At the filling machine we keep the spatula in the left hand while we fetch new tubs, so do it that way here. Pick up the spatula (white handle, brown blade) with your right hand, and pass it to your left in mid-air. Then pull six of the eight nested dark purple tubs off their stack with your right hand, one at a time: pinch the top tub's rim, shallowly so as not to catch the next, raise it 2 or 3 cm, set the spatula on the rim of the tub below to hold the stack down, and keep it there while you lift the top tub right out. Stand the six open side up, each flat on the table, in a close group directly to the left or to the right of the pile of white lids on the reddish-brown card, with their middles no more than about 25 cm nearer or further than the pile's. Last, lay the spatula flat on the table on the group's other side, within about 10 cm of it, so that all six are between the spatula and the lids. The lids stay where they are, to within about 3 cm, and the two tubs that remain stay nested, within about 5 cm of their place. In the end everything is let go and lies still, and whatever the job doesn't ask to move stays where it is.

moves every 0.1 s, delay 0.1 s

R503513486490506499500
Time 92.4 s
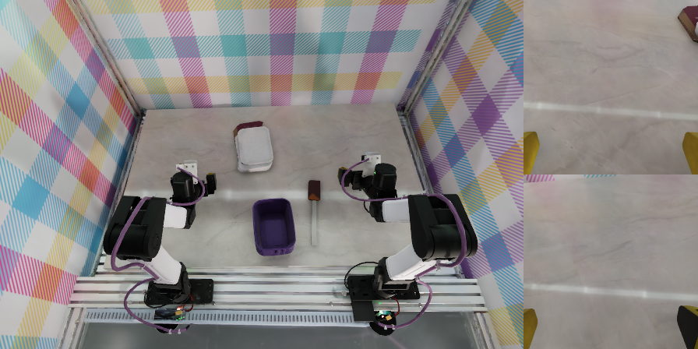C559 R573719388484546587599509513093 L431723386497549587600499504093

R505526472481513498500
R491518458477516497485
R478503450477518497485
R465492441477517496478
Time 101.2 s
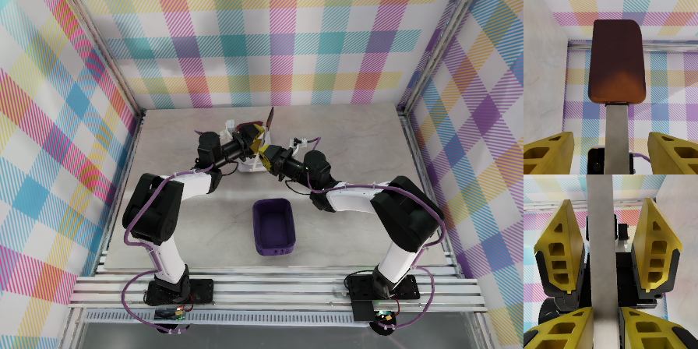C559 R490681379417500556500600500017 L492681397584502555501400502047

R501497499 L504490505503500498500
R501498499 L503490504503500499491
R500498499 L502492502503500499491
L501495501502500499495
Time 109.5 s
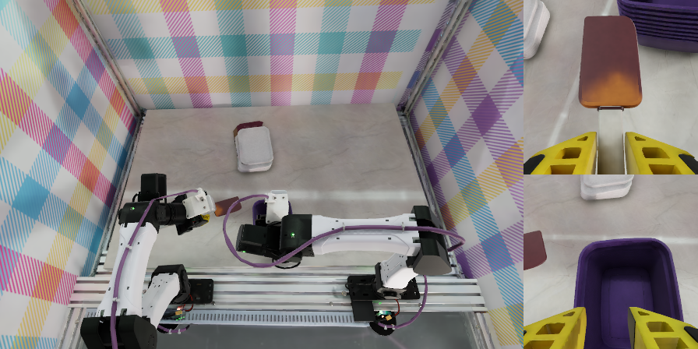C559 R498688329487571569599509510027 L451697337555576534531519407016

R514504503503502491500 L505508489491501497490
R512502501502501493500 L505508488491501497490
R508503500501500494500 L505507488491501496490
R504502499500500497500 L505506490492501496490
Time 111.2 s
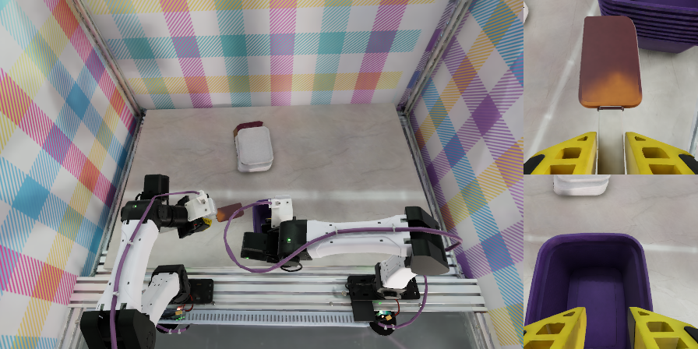C559 R507696329496570572600497509027 L453699333558577526529511405016

R521514508500500507500 L506507497496506500490
R513516507500500506500 L506508497496505500490
R504517506500500505500 L505507497496505500490
R499515504499499505500 L504506497497504500490
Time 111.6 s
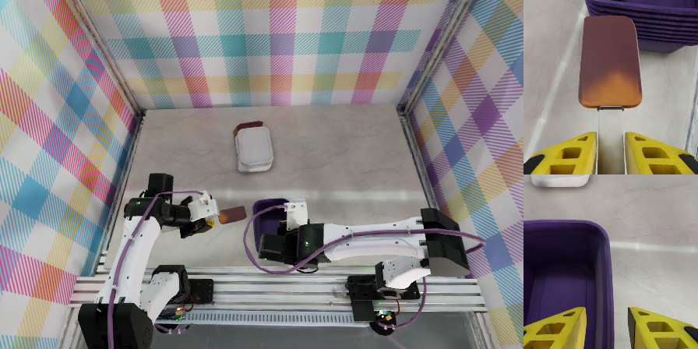C559 R514703330496569572600497508027 L454701332560578520524506403016

R498514504499499504500 L503504499498503500490
R498510504499499503500 L502503499
R497506503499499503500 L501502499
R496502503499499503494
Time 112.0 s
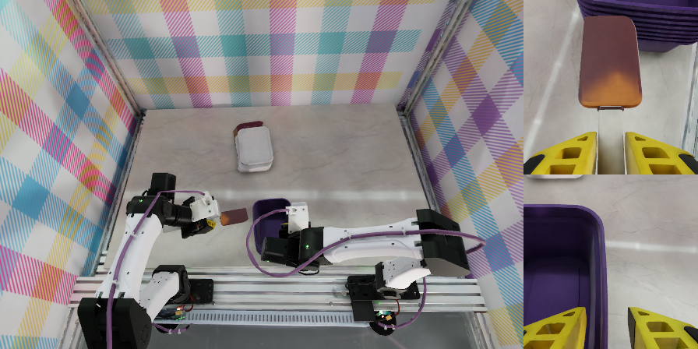C559 R515706330495569572600498509027 L455702332560578518523506403016

R497501503499500503494
R498501503
R498501503
R499501503
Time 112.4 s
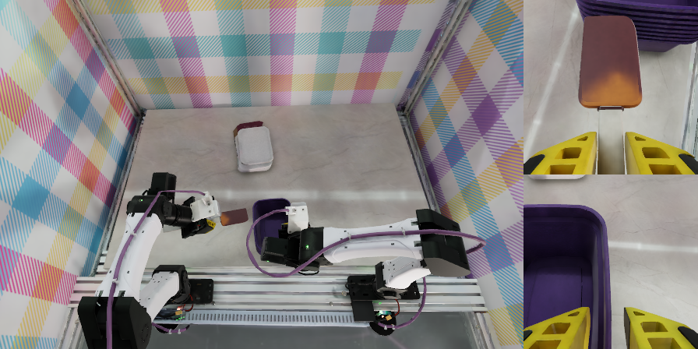C559 R514707330495569572600499509022 L455702332560578518522505403016

R499501502
hold
hold
hold
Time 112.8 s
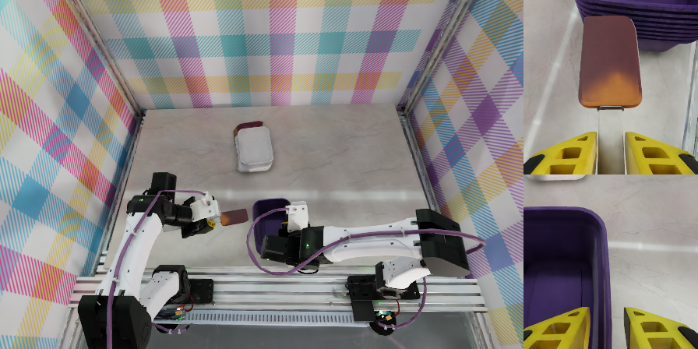C559 R514707331494569572600499509022 L455702332560578517521505402016

hold
hold
R500498500500500500494
R500499500500500500494
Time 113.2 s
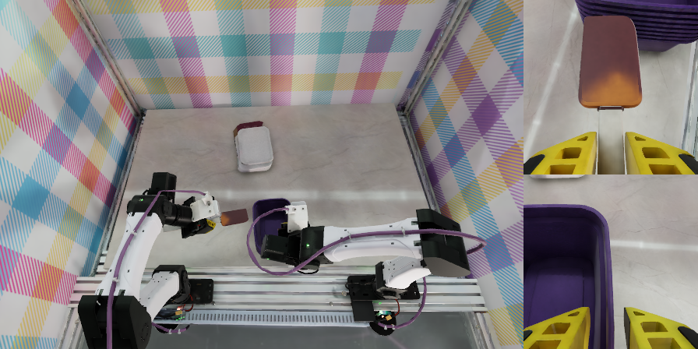C559 R514707331494570572600500509018 L455702332560578517521505402016

hold
hold
hold
hold
R500499500500500500483
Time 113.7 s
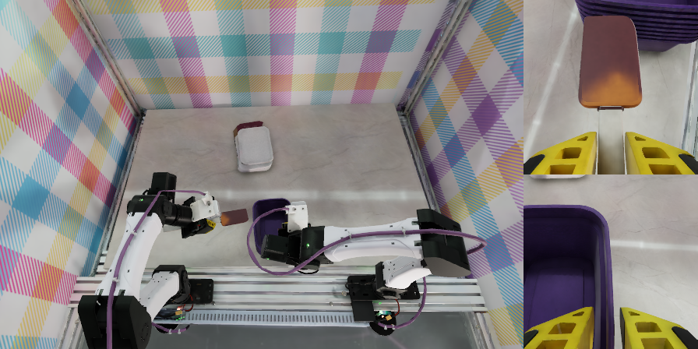C559 R514707331494570572600500509017 L455702332560578517521505402016

R500499500500500500483
R500499500500500500494
R500499500500500500495
R500499500500500500495
R500494500500500502495
R501489500501500504495
R501483500501500507495
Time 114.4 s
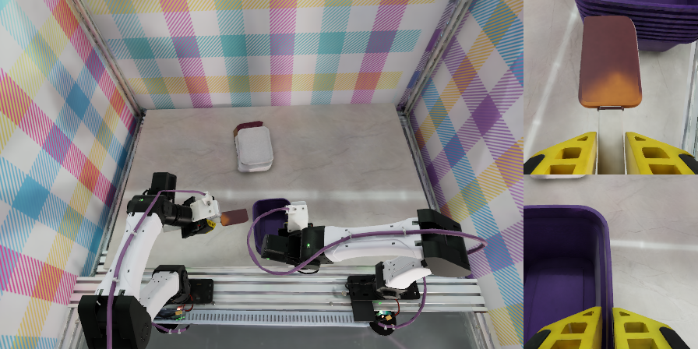C559 R514706331492570572600501509006 L455702332560578517521505402016

R502479500501500508495
R502486500501500505495 L504500498501502500490
R501494500 L508500495501505500490
L512500492501508500490
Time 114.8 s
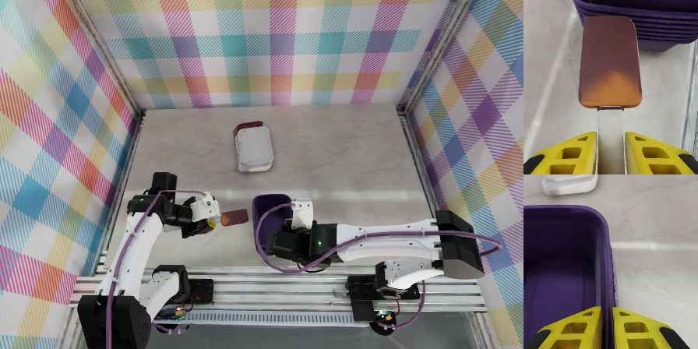C559 R514701331487568572599510509006 L456702331561578516519505402016

L513500490500509500490
L512500490500508500490
L510500491500507500490
L505501495499503500490
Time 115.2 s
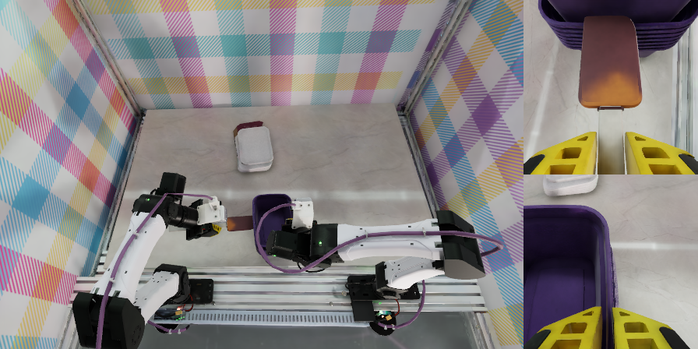C559 R514701331487568572599510509006 L461702328562578509508505400016

L501502499
L499504501497499501490
L498506501496499501490
L498505502496498501490
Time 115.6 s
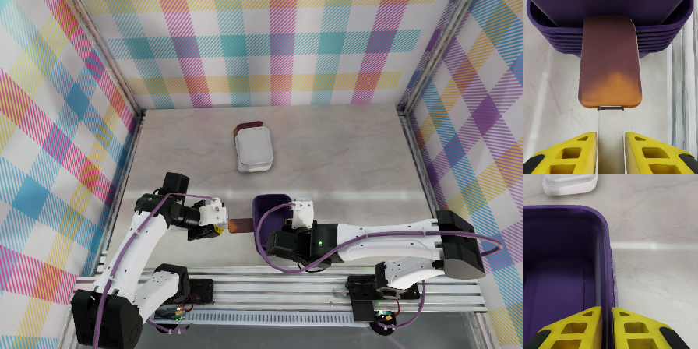C559 R515701331487568572599509509006 L461703328562578506507503400016

L498504502497498501490
L498502502
L497502502
L497502502
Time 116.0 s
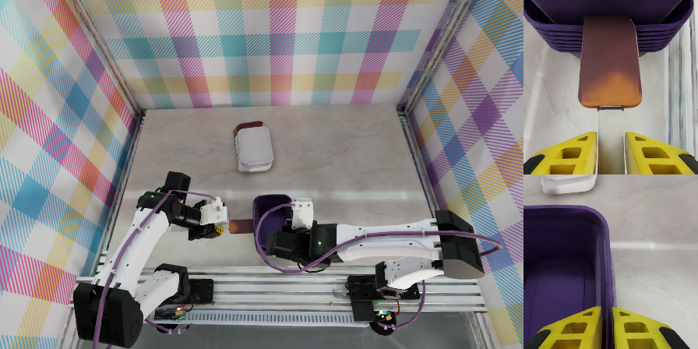C559 R515701331488568572599508509006 L461703328562578505507501400016

L497501502
L497501502
L497501503
L498501502
L498501502
L498501502
L498501502
L498501501
L498501501
L498501501
L498501501
L498501501
